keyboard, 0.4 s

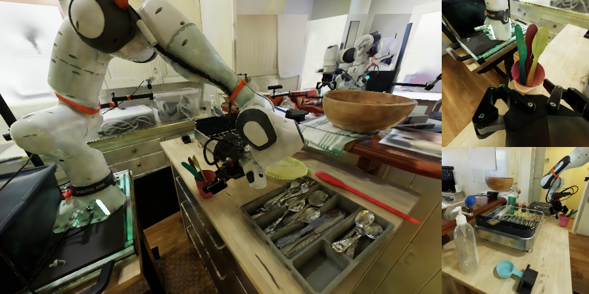R -63 370 470, -75 62 24, 31 0 95, 84. Camera 426, -2 44 90, 100 5 0

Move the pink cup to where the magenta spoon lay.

> a5 w2 x1
